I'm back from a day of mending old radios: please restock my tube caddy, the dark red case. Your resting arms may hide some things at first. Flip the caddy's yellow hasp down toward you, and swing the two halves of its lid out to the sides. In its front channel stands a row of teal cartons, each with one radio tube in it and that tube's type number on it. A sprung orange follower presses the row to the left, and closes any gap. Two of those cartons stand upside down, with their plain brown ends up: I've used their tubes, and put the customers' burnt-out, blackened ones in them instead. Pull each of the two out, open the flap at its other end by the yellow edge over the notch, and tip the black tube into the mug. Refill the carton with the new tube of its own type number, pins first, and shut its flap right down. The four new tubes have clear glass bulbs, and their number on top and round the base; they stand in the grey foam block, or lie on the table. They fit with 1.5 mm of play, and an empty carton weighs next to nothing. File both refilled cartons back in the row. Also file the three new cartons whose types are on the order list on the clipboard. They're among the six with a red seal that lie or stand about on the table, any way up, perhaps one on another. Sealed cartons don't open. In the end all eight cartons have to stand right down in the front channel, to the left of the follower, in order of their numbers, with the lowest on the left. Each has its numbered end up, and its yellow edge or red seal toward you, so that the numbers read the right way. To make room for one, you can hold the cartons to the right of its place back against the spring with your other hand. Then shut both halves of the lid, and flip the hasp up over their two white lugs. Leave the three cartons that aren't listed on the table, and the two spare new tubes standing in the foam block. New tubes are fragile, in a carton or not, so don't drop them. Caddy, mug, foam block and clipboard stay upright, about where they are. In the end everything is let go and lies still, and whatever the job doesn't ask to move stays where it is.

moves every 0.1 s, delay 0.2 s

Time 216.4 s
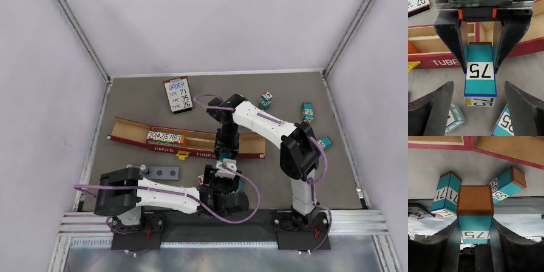C561 R510715337491597479599507487036 L507708329513523596599507485069

L500505499499501500460
L499504500499500500460
L499503500499500500465
L500502500499500500489
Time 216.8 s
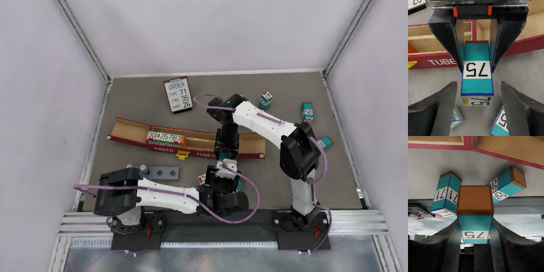C561 R510715337491597479599506487036 L508709329515524596598507483048

L500502500499500500489
L500502500499500500489
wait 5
R500500500500500500522
R500500500500500500522
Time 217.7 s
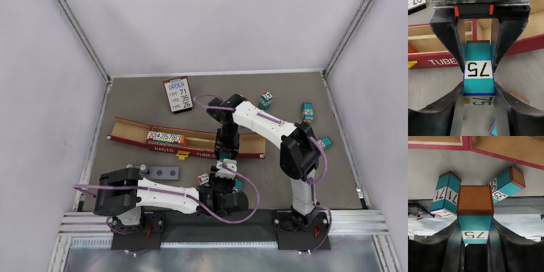C561 R510715337491597479599506487035 L508709329515524596598507483035

R500500500500500500518
L499498501
L499496501503499499490
L499496501503499499490
